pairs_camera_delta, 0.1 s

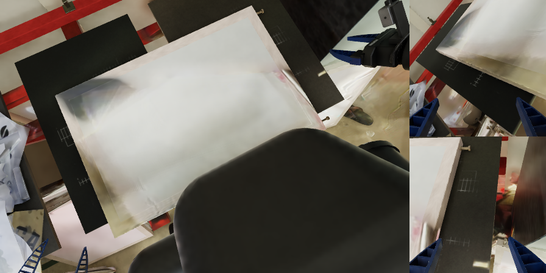R 380 -247 693, -52 -36 78, 79 -56 27, 71. L -332 267 598, 11 -82 56, 80 41 45, 82. Camera 767, 0 -18 -98

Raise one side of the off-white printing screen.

R: position x=+7 y=+1 z=+1 rotation rx=-1.5 ry=+0.6 rz=+0.4 grip=-1 | L: position x=+8 y=+7 z=+9 rotation rx=+1.1 ry=-2.1 rz=+3.4 grip=-1
